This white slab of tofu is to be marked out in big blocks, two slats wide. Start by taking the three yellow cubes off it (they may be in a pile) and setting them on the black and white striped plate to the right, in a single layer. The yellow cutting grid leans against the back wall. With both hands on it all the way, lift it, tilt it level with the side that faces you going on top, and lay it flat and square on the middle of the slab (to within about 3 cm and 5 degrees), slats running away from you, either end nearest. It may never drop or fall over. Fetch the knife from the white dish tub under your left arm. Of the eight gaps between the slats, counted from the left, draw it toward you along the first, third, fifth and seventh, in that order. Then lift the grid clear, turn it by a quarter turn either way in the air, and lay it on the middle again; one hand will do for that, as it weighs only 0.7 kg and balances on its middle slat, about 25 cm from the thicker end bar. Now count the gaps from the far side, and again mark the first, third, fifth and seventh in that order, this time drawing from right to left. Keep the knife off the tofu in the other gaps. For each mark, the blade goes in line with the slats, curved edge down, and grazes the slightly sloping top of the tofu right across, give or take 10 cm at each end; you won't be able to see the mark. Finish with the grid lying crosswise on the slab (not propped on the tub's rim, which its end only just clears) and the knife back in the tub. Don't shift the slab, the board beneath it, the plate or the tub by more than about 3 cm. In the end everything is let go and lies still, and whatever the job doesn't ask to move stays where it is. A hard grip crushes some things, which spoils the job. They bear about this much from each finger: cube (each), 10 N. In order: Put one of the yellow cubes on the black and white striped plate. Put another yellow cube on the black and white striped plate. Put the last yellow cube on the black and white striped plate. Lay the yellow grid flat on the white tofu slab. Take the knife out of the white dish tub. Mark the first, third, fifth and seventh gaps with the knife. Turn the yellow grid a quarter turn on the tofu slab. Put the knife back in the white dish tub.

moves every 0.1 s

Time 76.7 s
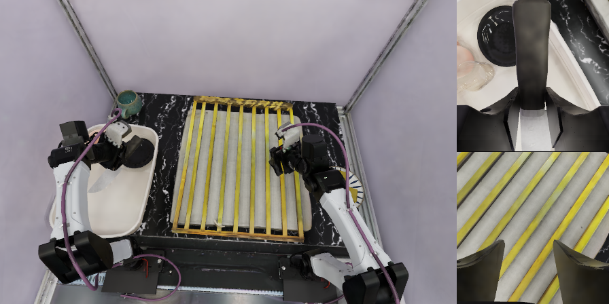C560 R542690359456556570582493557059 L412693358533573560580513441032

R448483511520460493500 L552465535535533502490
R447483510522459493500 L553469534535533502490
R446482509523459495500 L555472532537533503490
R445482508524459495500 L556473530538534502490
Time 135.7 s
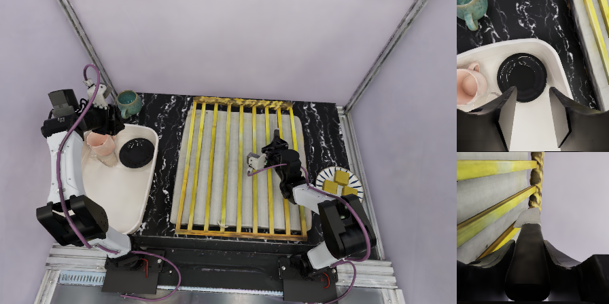C560 R547709387469530590497405530033 L405681383530563572594492468043

R502512492
R502513492498498499490
R502515492497498499490
R502515491496498499490
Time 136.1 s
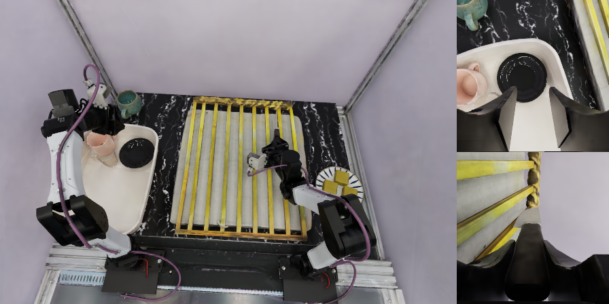C560 R547710386468529590498404529033 L405681383530563572594492468043

R501514492496498499490
R500509495
R499506497
R499505497
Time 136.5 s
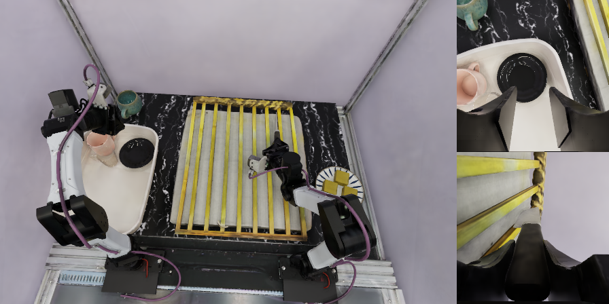C560 R548711385468530590497405530033 L405681383530563572594492468043

R499505498
R499505498
R499505498
R499505498
R499505498
R499505498
R499505498
R499504498
R499504498
R499504498
R499504498
R499504498
R499504498
R499504498
R500504499
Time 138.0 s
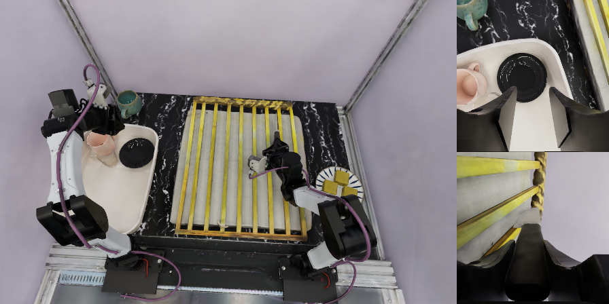C560 R548711385467530590496405530033 L405681383530563572594492468043

R500504499
R500505490
R499506481
R499506468498501499490
R499507460498502498490
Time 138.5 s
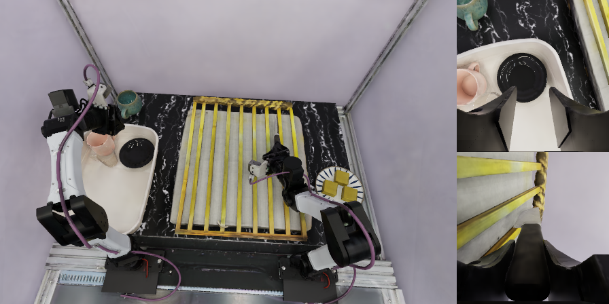C560 R547711379466530589496405530033 L405681383530563572594492468043

R499506456497504498490
R502506455497505498490
R505506456497507498490
R507506457497507497490
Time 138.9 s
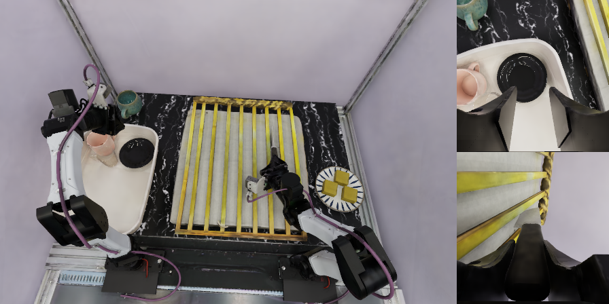C560 R543711364463531588494405531033 L405681383530563572594492468043

R508506459497508497490
R510506461497508497490
R511507462497509497490
R512507463497510497490
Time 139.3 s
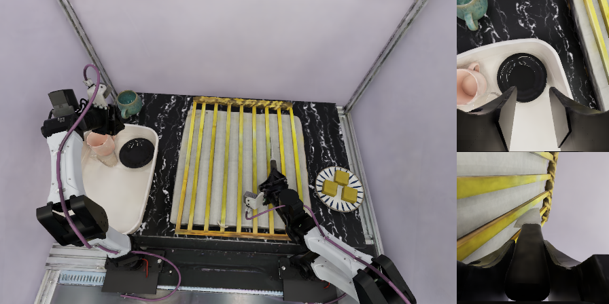C560 R541711350463533587492406532033 L405681383530563572594492468043

R512507464497510497490
R513507465497510497490
R514507467497510497490
R514507468497511497490
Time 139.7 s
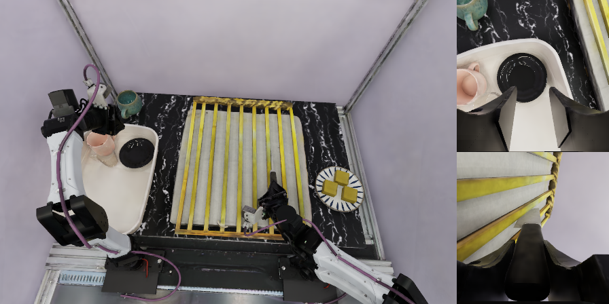C560 R540710338464534587491406533033 L405681383530563572594492468043

R514507470497511496490
R514504472498511497490
R514504475498511497490
R515504476498511498490
